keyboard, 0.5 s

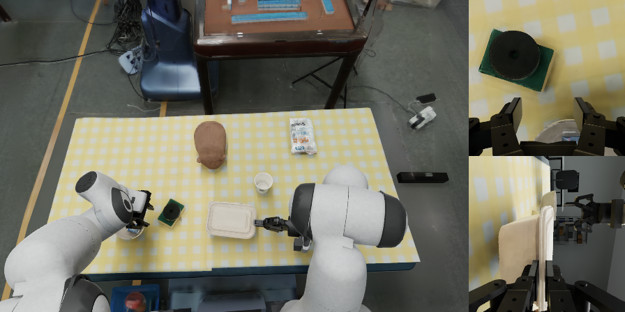R 77 1061 260, -98 13 12, -13 -99 4, 6. L -333 1039 284, 24 97 -3, -16 1 -99, 51. Camera 1147, -1 89 45, 100 1 0

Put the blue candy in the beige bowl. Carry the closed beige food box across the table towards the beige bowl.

R> f12 x6 L> d115 f22 w15 k3 q1 l18
